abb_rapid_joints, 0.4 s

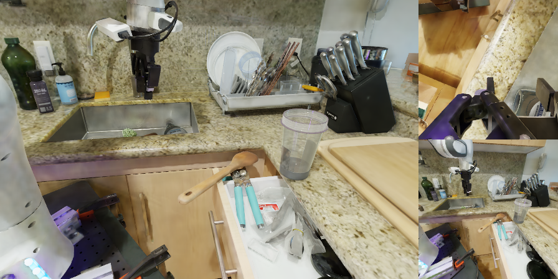R joints 8 -23 11 -148 16 123 16, 363 158 168, -7 14 -99, 16 98 12, 54. Camera 38 -435 359, 62 63 -46, 72 -70 1
MoveAbsJ [7.9,-22.7,10.7,-148.3,15.5,123.5,16.4], vmax, fine, tool0;
g_MoveTo 53.7;

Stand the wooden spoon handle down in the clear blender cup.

MoveAbsJ [4.3,-16.8,7.0,-148.0,10.7,129.1,7.7], vmax, fine, tool0;
g_MoveTo 46.4;
